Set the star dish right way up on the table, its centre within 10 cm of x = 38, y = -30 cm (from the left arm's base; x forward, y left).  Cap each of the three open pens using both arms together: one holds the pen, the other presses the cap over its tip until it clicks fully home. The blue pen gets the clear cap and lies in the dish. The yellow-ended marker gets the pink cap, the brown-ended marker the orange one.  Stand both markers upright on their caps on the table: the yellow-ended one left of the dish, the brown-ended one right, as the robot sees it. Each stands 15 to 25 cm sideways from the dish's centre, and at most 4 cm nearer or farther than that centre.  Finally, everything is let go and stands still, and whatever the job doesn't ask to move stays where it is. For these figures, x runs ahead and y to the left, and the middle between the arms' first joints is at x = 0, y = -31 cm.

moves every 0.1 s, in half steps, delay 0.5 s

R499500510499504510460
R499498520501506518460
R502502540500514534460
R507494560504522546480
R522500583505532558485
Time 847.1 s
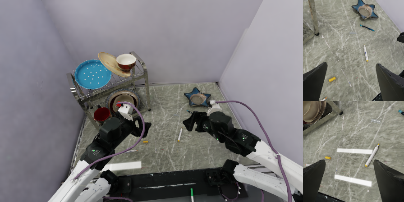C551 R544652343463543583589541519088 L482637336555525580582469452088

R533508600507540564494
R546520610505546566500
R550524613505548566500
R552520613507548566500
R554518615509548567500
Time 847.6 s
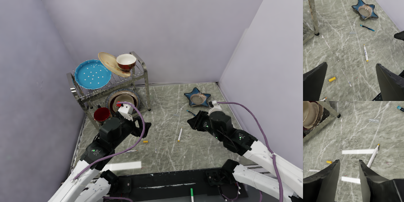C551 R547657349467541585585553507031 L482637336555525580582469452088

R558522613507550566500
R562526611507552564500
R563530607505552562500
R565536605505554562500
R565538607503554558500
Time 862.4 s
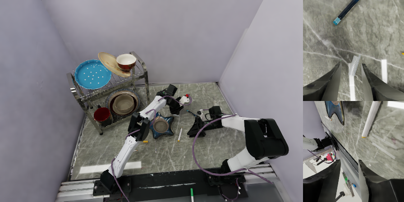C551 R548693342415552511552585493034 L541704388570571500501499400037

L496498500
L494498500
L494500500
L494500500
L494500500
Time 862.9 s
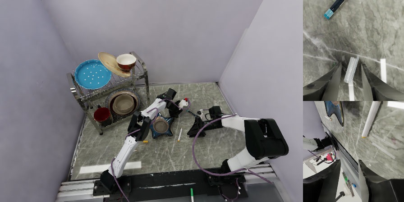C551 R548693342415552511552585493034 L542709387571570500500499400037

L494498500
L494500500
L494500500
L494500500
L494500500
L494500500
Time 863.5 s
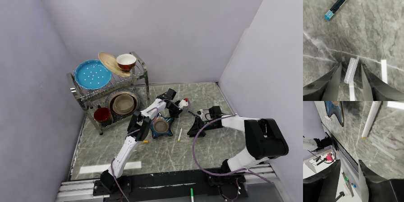C551 R548693342415552511552585493034 L542709387572570500500500400037

L494500500
R512504503502496492500 L494500500498498504463
R524508505505492484500 L496500500498498504463
R547514518509484472500 L498500502500498502476
R565522525510476460500 L500498504500498502488
R588526549515470449500 L500498504500498502488
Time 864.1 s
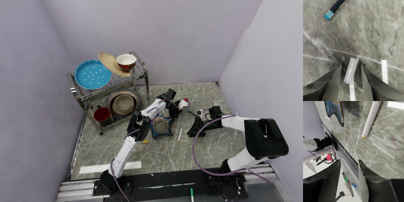C551 R548693342415552511552585493034 L542709387572570500500500400037

R601526565517466441500 L500498504500500500488
R608522578521462435500 L504484502500498498490
R610522580522460431500 L510470503498496494490
R600522577520454427500 L523428513503486480490
R592522575518452423500 L539388524508474464490
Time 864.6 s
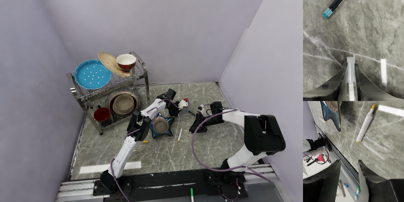C551 R555692352421560511561579506034 L541709387570572500501499400013

R569522568516448419500 L545350518507456446490
R551522561514444417500 L551312515509444432490
R514520547510440418500 L548302502510432420490
R496518542508442422500 L544306498510424414490
R484522529507452436500 L537338482505418410490
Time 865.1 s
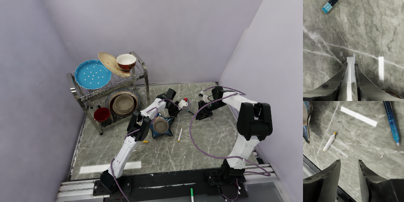C551 R572693376444582513580549534034 L540709386569572501506496400013

R479522523507462448500 L531364476503416406490
R490526503500476464500 L521396471501412406490
R500528496497488476500 L510414468499410404490
R512520491495496484500 L500424468499408404490
R516512491497498486500 L492430466499406404490
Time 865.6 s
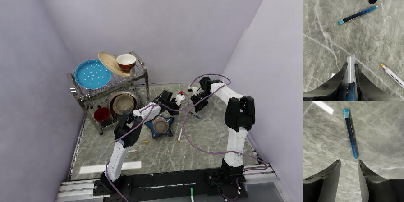C551 R570696391475596513574510566034 L541688380580551531543486411013

R514506491497498488500 L484430461501404406490
R514506491497498488500 L478434459501402408490
R514506491497498488500 L476442453498404414490
R514506491497498488500 L473458447496406420490
R512506491497500490500 L481472447495424434490
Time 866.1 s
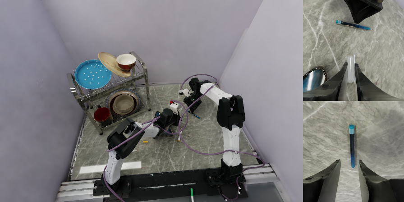C551 R566700392483598511568504574034 L542691367568530567573460444013

R508504490496500492500 L489488447495440446490
R505504490496500496500 L498490460496460460490
R503502490 L510482470500474466490
R500502494 L508480490501484474490
R500502494 L506486500501490482490
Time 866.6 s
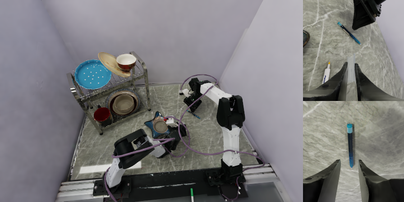C551 R567700393486598511567501574034 L543686353536512592570431482013

R498502496 L502494504501494488490
L504498502501496490490
L506498502501498490490
L506496502501500490490
L506496502500500492490
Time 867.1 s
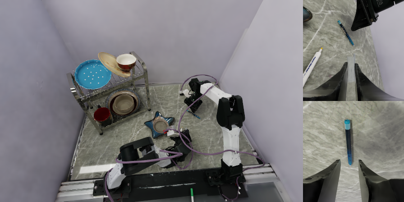C551 R568700392488599510568501574034 L544684346523510597562422493013

L506496500500500492490
L506494500502500494490
L504494500
L500494502
L500494500
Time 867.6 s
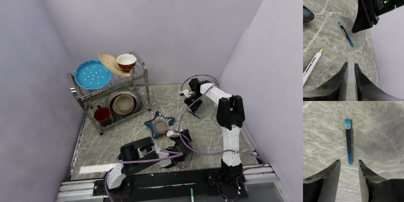C551 R568700392488599510568501574034 L544684346522510597560421494013

hold
hold
hold
hold
R497512510506500500500
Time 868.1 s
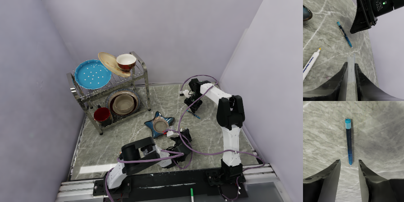C551 R569700391488599510568501574034 L545684347522508597558419494013

R495526518510500501500
R497542516508500500500
R497548516508500500500
R497546514506500500500
R497544510
R497532510504500500500
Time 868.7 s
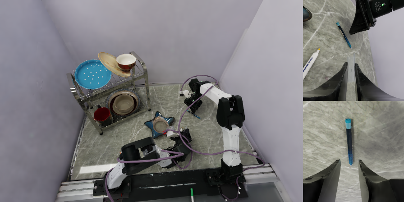C551 R569702391488599509568501574034 L545684347522508597558418494013

R497522510
R497512512
R497508512
R497508512
R497508512
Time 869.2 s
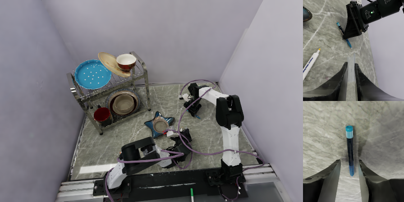C551 R569710389488599508568502574034 L545684347522508597558419494013

R497508512
R497508512
R497508512
R497508512
R497508512
R495508512
R495508512
R495508512
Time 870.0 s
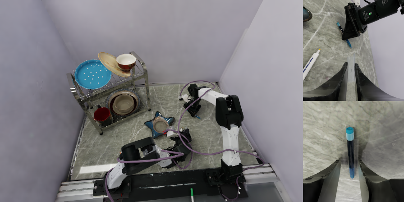C551 R569711389489599508567501574034 L545684347522508597558419494013

R495508512
R495508512504500502466 L494508502494496494490
R495508512504500502466 L490514503489490489490
R496508508502500502479 L484516509481478477490
R496508504500500502492 L479512513476470465490
R496508504500500502492 L481494517478460451490
R496508504500500502492 L479482519483456441490
R496496494496500502492 L487470517489458445490
R499482482490502499492 L491468518494464452490
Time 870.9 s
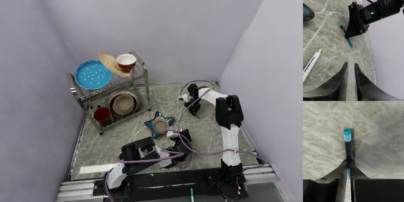C551 R569711390490599510567500574008 L544686347519511598557418498013

R485456477492506500492 L495470512498476466490
R471430471492512500492 L497478510501484478490
R432408453494516500492 L496490504501490488490
R397392443498518498492 L494492504502492494490
R372378427498518496492 L494496502502494496490
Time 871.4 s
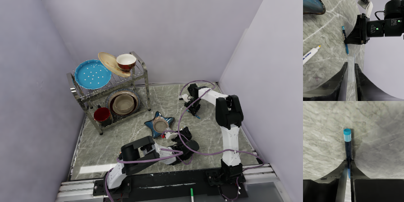C551 R569711390490599510567500574008 L544683350503518598529406517013

R362364421502518496492 L492498502
R371354429506516496492 L494500502
R385356436508516496492 L494500502
R414370454512512499492 L494500502
R438388467514508501492 L496500500
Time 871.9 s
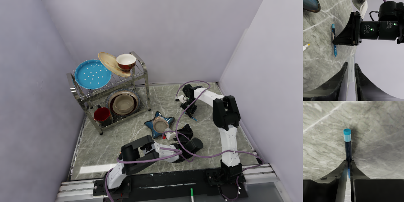C551 R555707382490600502569505572008 L544680352500518598520404518013

R485418471510508497492
R515432475508508494492
R527438483508508496492
R529438489510506497492
R524438493510506497492
